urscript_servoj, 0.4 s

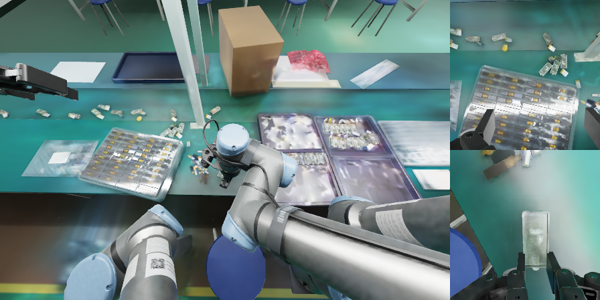R joints -27 -92 -132 -46 90 -5, 299 -16 45, 0 0 -100, 92 -39 0, 23. L joints -45 -54 -111 -84 71 40, 374 374 408, 48 2 -88, 1 -100 -2, 88. Camera 125 0 640, 45 1 -89, 1 -100 0
servoj([-0.4799, -1.6035, -2.3033, -0.8058, 1.5777, -0.0864]) # right
rq_move(188) # right
servoj([-0.7815, -0.9377, -1.9325, -1.4630, 1.2420, 0.7057]) # left
rq_move(0) # left

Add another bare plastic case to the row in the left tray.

servoj([-0.5495, -1.5850, -2.3172, -0.8091, 1.5777, -0.0197]) # right
rq_move(232) # right
